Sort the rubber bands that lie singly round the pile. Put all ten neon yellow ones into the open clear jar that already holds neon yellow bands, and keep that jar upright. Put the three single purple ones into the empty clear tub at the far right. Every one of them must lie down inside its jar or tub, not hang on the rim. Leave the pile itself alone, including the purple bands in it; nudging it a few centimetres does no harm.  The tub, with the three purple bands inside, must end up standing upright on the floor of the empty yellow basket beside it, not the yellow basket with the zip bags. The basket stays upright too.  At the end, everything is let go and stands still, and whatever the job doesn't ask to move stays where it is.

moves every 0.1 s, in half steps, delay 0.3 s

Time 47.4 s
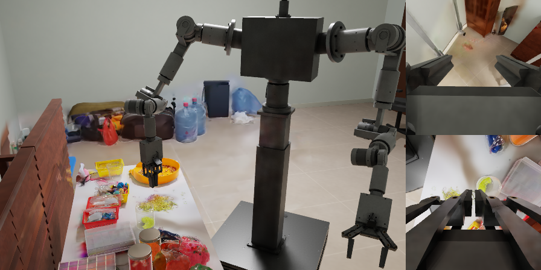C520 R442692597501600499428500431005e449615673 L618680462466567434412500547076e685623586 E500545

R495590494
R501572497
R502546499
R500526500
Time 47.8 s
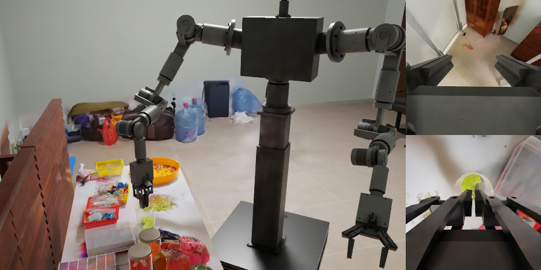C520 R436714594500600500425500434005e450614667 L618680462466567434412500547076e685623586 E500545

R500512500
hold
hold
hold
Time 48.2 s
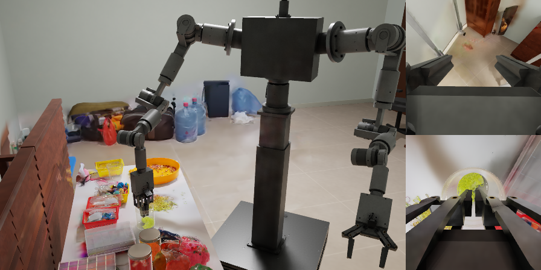C520 R437721593500600500425500434005e452614665 L618680462466567434412500547076e685623586 E500545

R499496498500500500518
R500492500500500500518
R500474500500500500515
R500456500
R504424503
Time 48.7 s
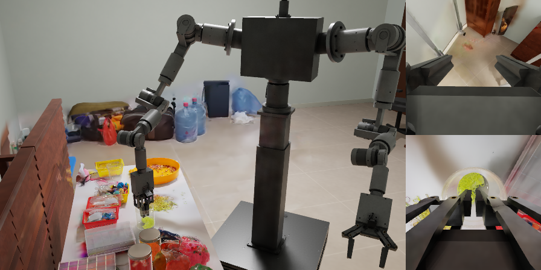C520 R437719593501600500425500433020e451614665 L618680462466567434412500547076e685623586 E500545

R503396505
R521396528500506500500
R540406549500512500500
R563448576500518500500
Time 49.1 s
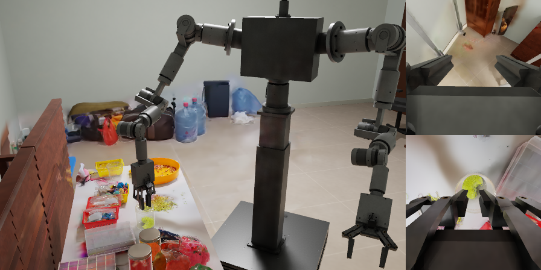C520 R438704593500600500425500433021e451615669 L618680462466567434412500547076e685623586 E500545

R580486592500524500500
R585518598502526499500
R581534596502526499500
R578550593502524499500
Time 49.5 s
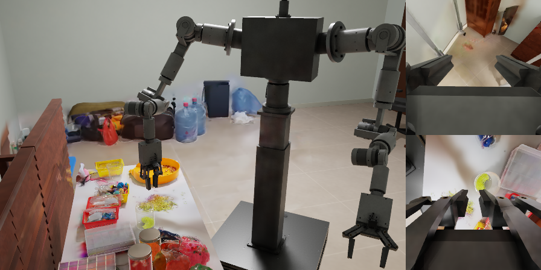C520 R450691607500600499416499445021e454618681 L619679462466567434411500547076e685623586 E500545

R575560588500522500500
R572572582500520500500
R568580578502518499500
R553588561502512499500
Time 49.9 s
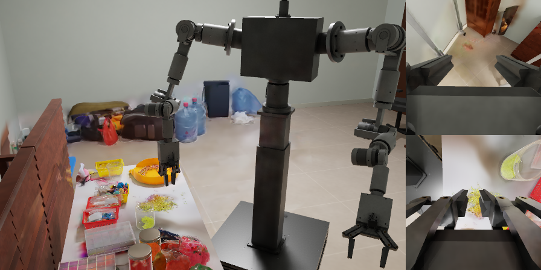C520 R468703628500600499406499465021e469622702 L618679462466567434411500547076e685623586 E500545

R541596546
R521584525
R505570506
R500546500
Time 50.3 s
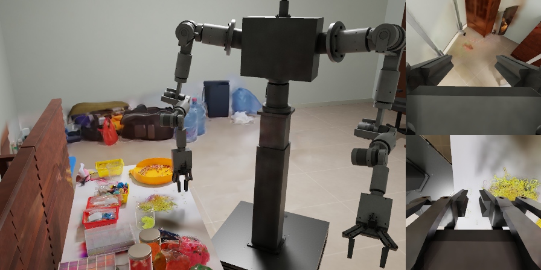C520 R478720639500600500404500471021e477622713 L618679462466567434412500547076e685623586 E500545

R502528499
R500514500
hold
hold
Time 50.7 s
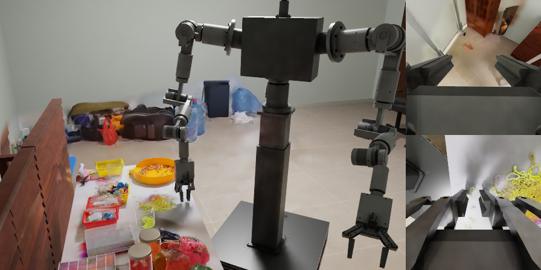C520 R479731641500600500404500472021e479622713 L618679462466567434412500547076e685623586 E500545

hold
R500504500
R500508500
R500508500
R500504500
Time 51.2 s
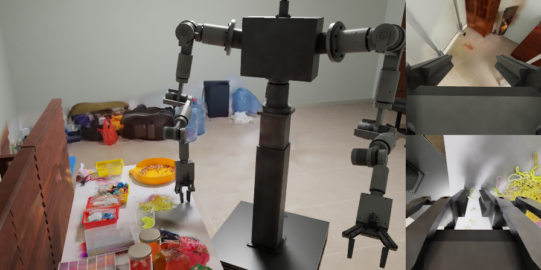C520 R479732641500600500404500472021e479622713 L618679462466567434412500547076e685623586 E500545

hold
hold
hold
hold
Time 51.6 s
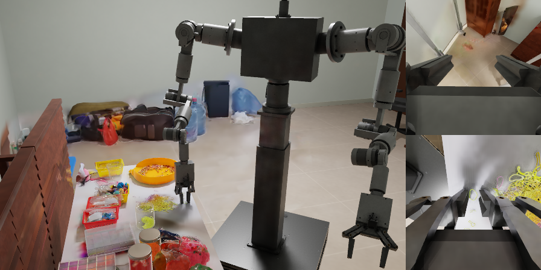C520 R479733641500600500404500472021e479622713 L618679462466567434412500547076e685623586 E500545

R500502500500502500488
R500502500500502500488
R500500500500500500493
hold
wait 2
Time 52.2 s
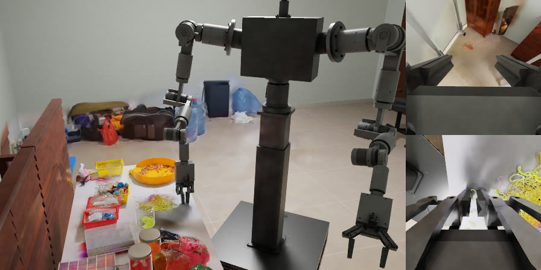C520 R479733641500600500404500472010e479622713 L618679462466567434412500547076e685623586 E500545

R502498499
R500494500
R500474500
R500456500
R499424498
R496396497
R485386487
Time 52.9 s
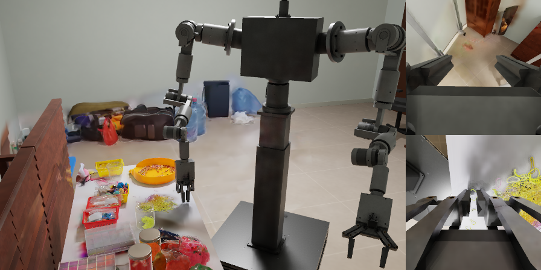C520 R480728640500600500404500472010e479622713 L618679462466567434412500547076e685623586 E500545

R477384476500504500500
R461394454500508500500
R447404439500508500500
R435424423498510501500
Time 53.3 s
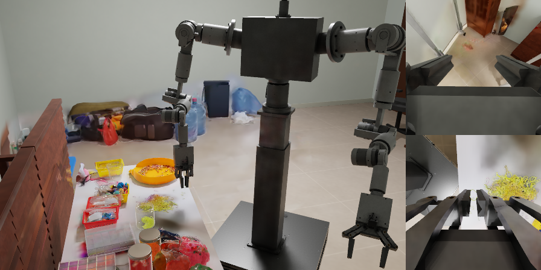C520 R476701637500600500403500474010e475622709 L618679462466567434412500547076e685623586 E500545

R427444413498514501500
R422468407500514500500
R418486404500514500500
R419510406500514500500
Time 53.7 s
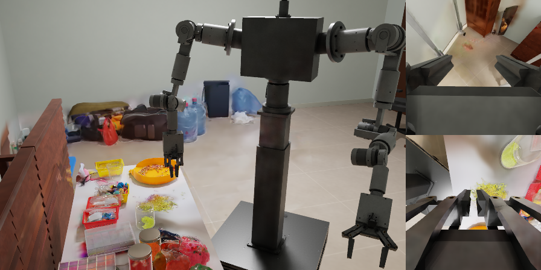C520 R461687620500600500402500483010e467622691 L618679462466567434412500547076e685623586 E500545

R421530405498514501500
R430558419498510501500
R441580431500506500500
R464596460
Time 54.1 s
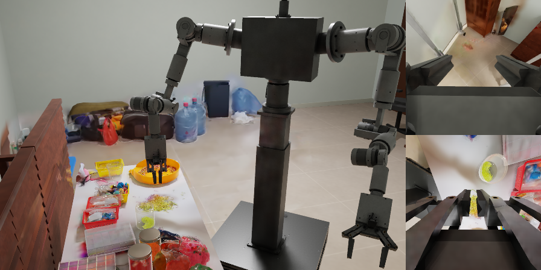C520 R445691600501600500400501493010e461618673 L618680462466567434412500547076e685623586 E500545

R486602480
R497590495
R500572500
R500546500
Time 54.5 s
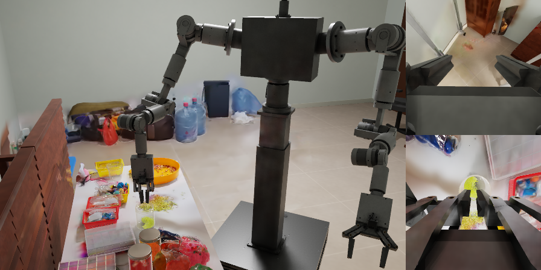C520 R437712593500600500400500495010e458616664 L619680462466567434411500547076e685623586 E500545

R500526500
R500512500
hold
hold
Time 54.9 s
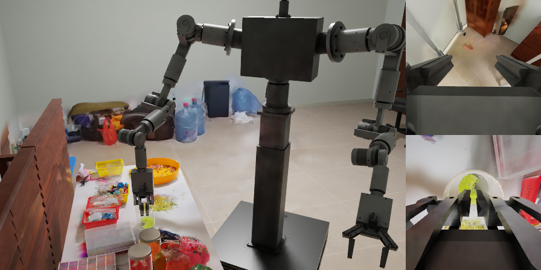C520 R437721592500600500400500495010e459615663 L619680462466567434411500547076e685623586 E500545

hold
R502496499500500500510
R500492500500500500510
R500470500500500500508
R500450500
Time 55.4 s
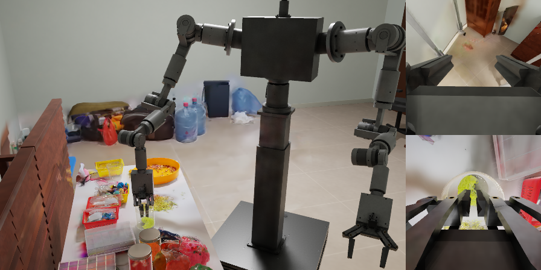C520 R437721592500600500400500495014e459615663 L619680462466567434411500547076e685623586 E500545

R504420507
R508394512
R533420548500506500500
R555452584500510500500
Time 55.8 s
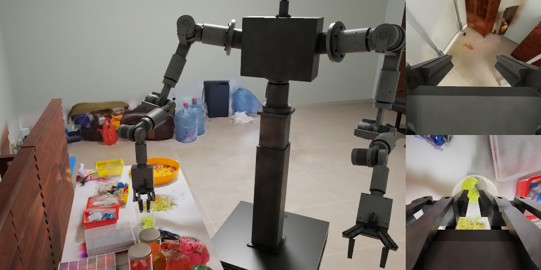C520 R438709592500600500400500494018e460616666 L619680462466567434411500546076e686623586 E500545

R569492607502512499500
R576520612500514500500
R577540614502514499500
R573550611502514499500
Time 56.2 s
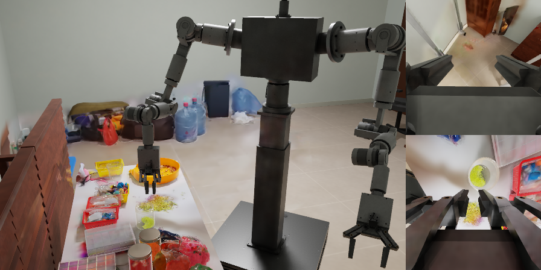C520 R449698610499600499400500503018e466621683 L619679462466567434411500546076e686623587 E500545

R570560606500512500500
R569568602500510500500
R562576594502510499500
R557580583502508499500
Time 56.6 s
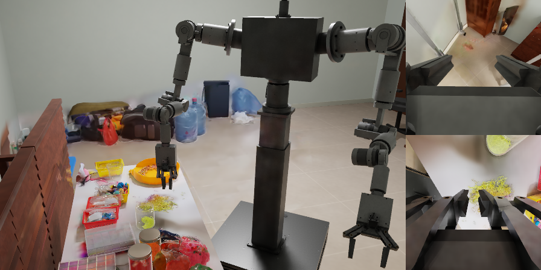C520 R465709633500600499401500513018e479622705 L619679462466567434411500546076e686623587 E500545

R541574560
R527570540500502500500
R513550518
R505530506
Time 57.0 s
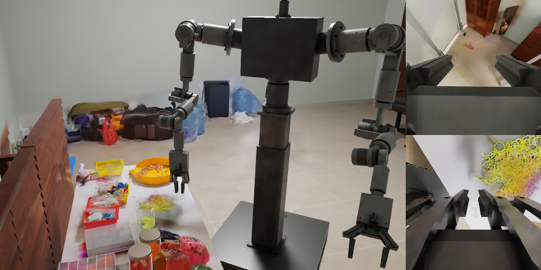C520 R475724647500600500402500518018e487620718 L619679462466567434411500546076e686623586 E500545

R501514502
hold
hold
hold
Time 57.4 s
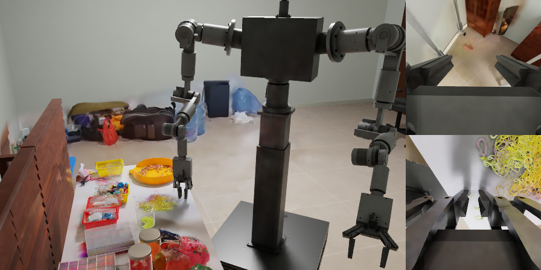C520 R476731650500600500402500518018e489619720 L619679462466567434411500546076e686623586 E500545

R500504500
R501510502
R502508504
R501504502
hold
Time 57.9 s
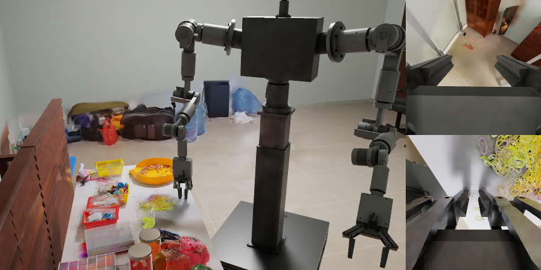C520 R476733650500600500402500518018e489619720 L619679462466567434411500546076e686623586 E500545

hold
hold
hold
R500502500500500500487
